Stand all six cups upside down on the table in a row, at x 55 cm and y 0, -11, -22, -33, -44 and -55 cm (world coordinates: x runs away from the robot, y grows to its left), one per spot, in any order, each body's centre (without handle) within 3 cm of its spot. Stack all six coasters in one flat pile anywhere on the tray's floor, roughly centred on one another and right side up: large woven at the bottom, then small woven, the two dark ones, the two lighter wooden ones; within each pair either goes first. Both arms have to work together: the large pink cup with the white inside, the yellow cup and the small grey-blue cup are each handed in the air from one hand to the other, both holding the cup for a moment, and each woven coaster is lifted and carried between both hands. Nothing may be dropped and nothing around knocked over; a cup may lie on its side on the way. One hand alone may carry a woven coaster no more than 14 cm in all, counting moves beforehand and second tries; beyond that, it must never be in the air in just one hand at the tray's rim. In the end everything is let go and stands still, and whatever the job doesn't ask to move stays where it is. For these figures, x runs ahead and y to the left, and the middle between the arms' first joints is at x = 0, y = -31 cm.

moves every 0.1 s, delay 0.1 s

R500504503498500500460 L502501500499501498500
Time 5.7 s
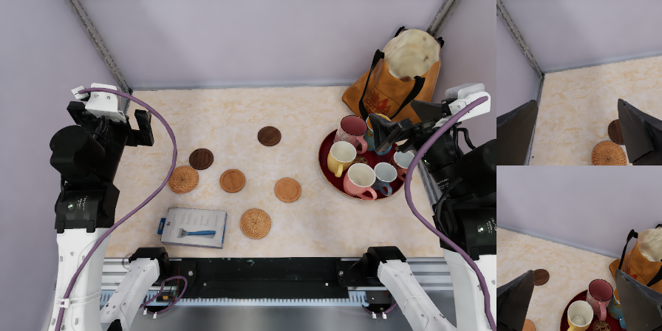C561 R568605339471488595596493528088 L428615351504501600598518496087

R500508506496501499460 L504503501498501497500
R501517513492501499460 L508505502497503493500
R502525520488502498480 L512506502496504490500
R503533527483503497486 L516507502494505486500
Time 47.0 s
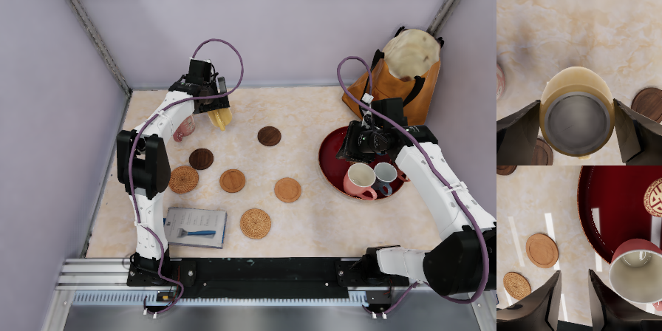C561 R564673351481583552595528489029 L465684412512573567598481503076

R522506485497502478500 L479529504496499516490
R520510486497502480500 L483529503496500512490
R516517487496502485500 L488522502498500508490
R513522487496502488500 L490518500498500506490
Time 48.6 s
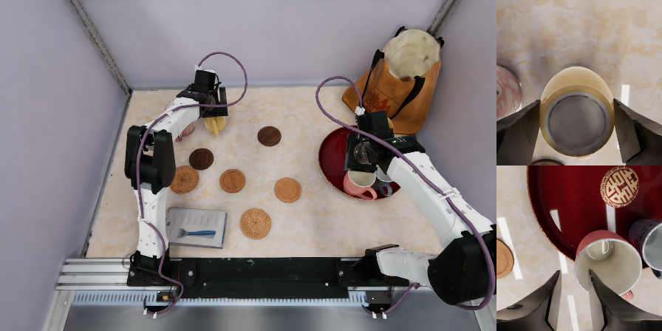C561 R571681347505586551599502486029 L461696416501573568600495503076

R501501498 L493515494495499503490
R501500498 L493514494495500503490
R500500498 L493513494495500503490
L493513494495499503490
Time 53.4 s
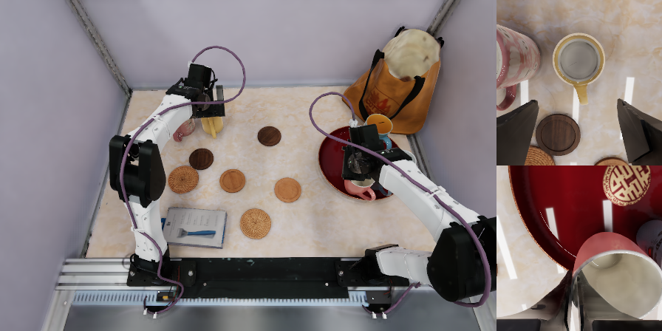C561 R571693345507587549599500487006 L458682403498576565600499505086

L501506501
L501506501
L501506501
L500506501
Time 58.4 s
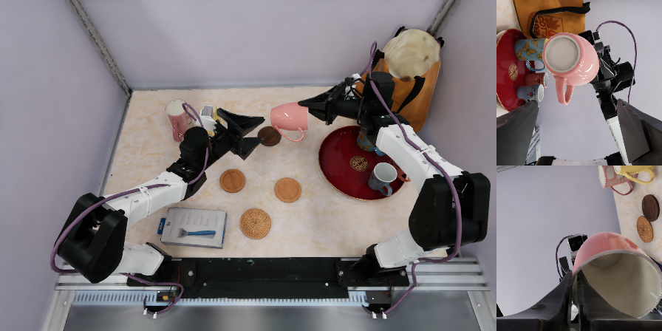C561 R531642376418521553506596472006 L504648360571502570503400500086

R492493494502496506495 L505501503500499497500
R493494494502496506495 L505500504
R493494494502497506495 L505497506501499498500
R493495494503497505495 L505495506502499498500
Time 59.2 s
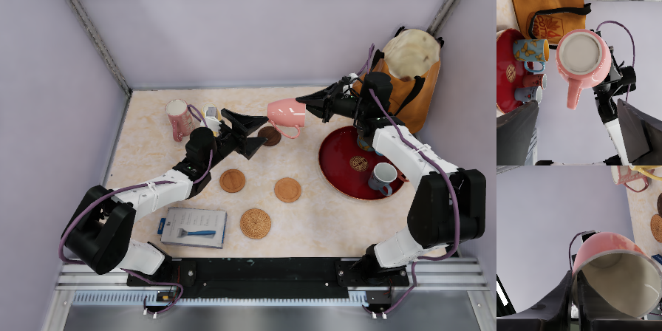C561 R529640377417515553500596472006 L506650362571503571502400502086

R496498493503497502495 L501492501502499498500
R496498493502497502495 L501493501
R497497494502498501495 L501495501
R498496496 L500498500
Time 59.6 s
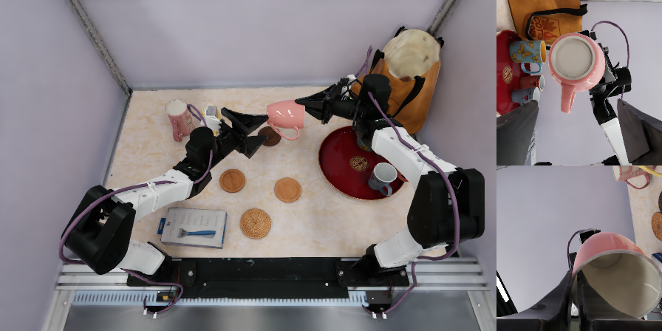C561 R528640376416514552499596473006 L506648362570501571501400501086

R500496498
R501497499
R501497499
R501498499
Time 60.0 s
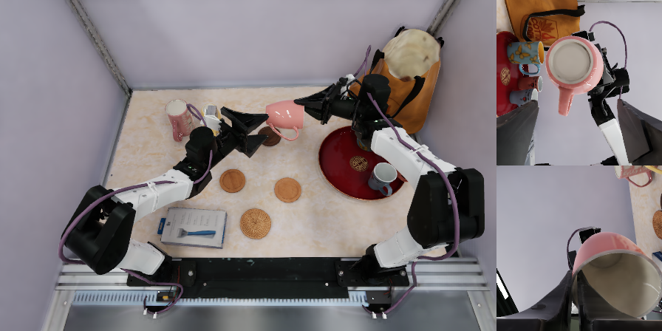C561 R528640376415513551499597474006 L507648362570500571500400500086

R501498499 L504503503
R501498499 L507505506
R501498499 L514506513
R501497499 L518505517
R501498499 L520501520
L519499518
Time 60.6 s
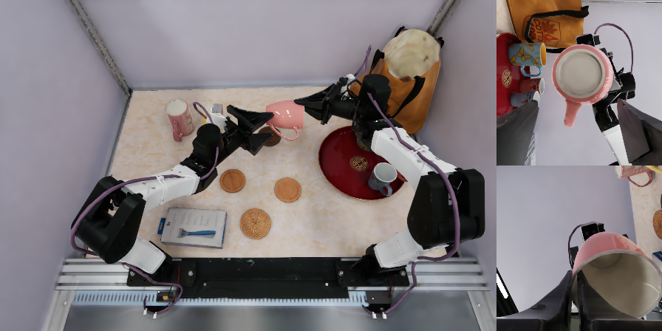C561 R528639376415512551499597474006 L511650366570501571500400501086

L514497515
R500502501 L511498512
R500502501 L509500510
R500502501 L509501509
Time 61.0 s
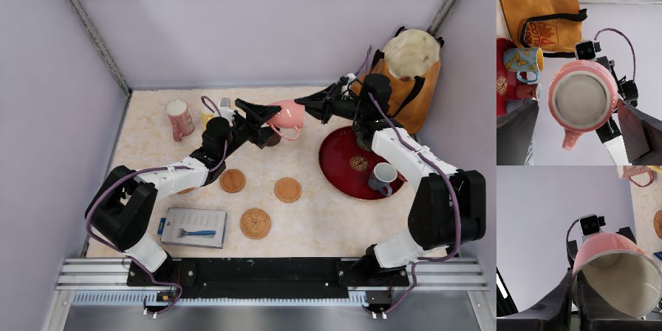C561 R528639375415512551499597475006 L516649371570500571500400500086

R500502501 L508502508
R500502501 L507503508
R500502501 L507503508
L505503506
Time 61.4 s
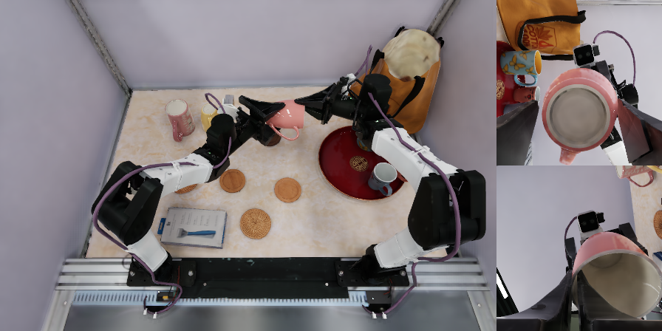C561 R528639375415512551499597475006 L518648373570499571499400499086

L502504502
L499505499
L498505499499500501460
L499505499499500501460
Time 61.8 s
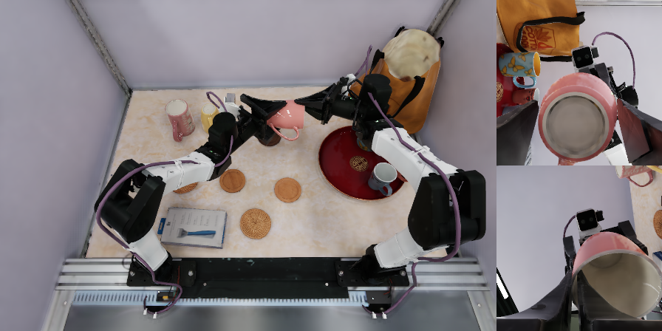C561 R528639375415513551499597474006 L519648374570498571499400499082

L499507499498500502460
L498506499498500502460
L498506499499500501460
L498506499
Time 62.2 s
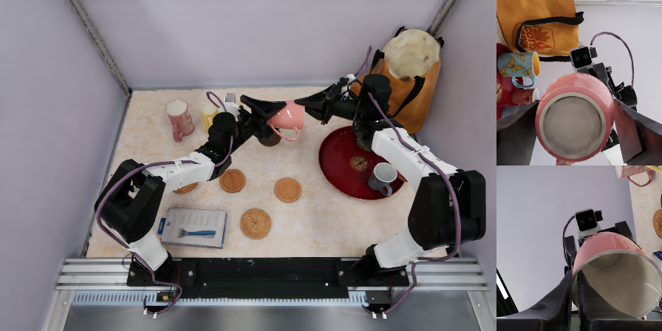C561 R528639375415513551499597474006 L519648374570498571498400499078

L498506499
L499506499
L499506499
L499506499
L499506499
L499506499
L499505499
R501499501 L500505499
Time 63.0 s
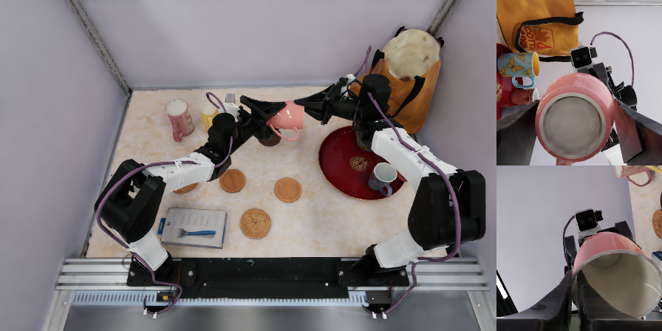C561 R528639375415513551499597474006 L519648374570497571498400498078

R501499502 L500505500
R501499501 L500505500
L499504500
L500504500
L500504500
L500504500
L500504500
L500504500
L500504500
L500504500
L500504500
L500503500
L500503500
R500498500 L500503500
R500498500 L500503500
R500498500 L500502500
R500497500501500500517 L500503500
R500498500501500500517 L500502500
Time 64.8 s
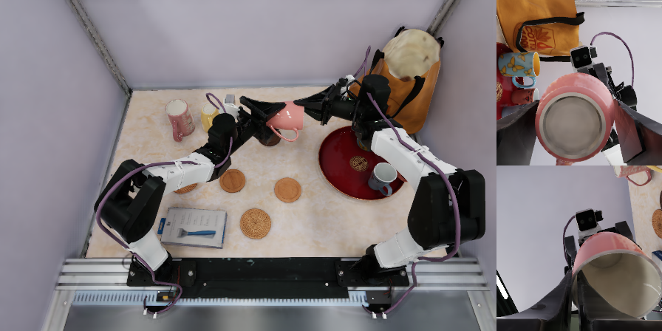C561 R527640375415513551499596473006 L519648374570498572498400499078

R500498500501500500515 L500502500
L500497500
L501496500
L500496500
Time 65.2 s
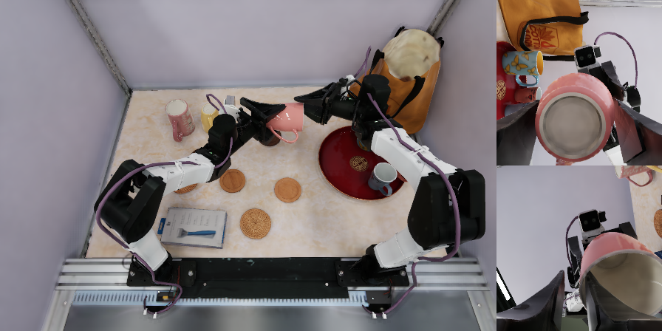C561 R528640376415513551498596473023 L519650373570500571499400501078

L500496501
L500497501
L501496500
R505499499 L501497500
R511499499 L500497500
R523499499 L495497501501500500490
R534499499 L489498502500500501490
R543500502500501499508 L485501505500500504490
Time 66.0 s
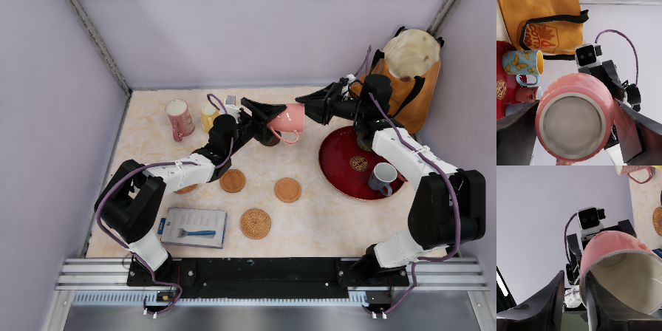C561 R528639375414512549499597474023 L519650373570500571500400500078

R547500503500503499507 L481504509500499507490
R539502500499502496505 L480506513501500510490
R526507494498499493500 L483497514504501510490
R515515488496496488500 L488482516509503510490
